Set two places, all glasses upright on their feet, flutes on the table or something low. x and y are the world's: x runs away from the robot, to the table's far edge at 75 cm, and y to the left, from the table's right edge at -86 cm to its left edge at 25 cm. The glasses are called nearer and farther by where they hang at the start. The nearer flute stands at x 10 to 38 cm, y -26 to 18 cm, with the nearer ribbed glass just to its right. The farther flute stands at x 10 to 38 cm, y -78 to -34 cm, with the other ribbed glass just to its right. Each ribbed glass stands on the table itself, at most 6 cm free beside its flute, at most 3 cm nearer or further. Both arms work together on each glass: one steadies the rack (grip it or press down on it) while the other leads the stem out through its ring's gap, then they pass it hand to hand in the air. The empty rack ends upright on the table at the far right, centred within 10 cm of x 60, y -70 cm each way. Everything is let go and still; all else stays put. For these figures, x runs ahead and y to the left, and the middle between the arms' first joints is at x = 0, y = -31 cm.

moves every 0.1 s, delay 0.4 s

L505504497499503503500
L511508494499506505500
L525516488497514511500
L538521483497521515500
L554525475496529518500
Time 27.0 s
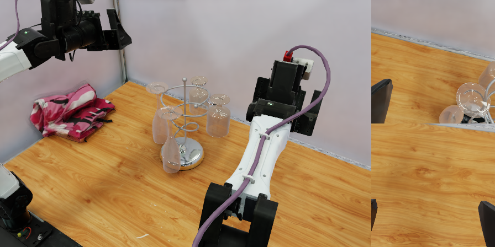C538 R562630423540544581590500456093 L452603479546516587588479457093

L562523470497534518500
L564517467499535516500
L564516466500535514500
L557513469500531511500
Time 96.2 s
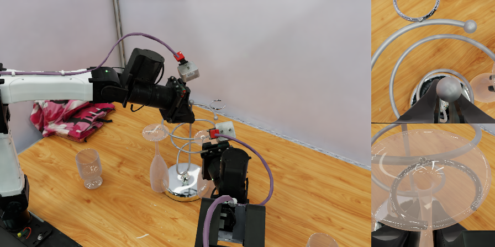C538 R513658423474503597597500526009 L507640436585544529532501405006

R502499498
R502497498498499501492
R504494497
R505492495499498501492
R507492492
R507492490
R506493488
R505494486
R504496485501497500492
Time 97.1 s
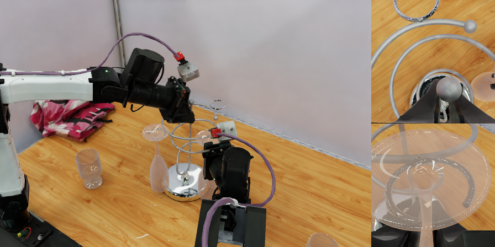C538 R515657422474504597597501526009 L507640436585544529532501405006

R503499483501497500492
R503501480500496500492
R505501478500496500492
R507501474498496503492
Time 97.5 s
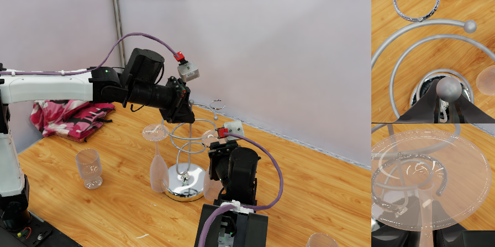C538 R519655420476504597597500524009 L507640436585544529532501405006

R506503471497494505492
R503504467490493517492
R500504465484493529492
R496494466479493540492
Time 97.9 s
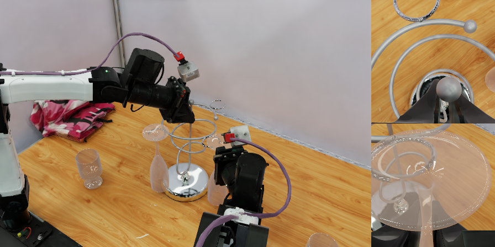C538 R522655415475504597597501525009 L507640436585544529532501405006

R494483468477494546492
R492468476478495548492 L500500500500500500508
R491457482479496549492
R488453491479496549492 L498499499500500501522
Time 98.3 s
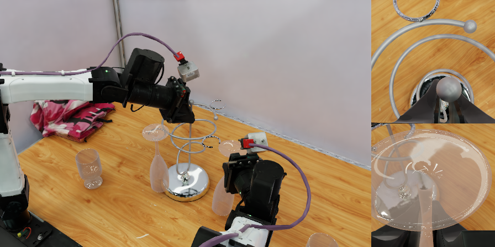C538 R527655406474508596595520524009 L507640436585544529532501405006

R487452498478495549492 L495499498499500501522
R488448512479495546492 L488494496500501503517
R491447524479495543492 L480490494500502504500
R493447540483497537492 L472477494502504503500
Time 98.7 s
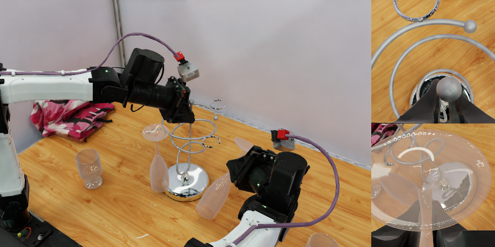C538 R528644402470512595579559518009 L507640436585544529533500405010

R491446551487497531492 L466466495503506500500
R491449562491500528492 L454460504506507497515
R495451568492504526492 L445461513507508496515
R499456570493509527492 L434464522510505493524
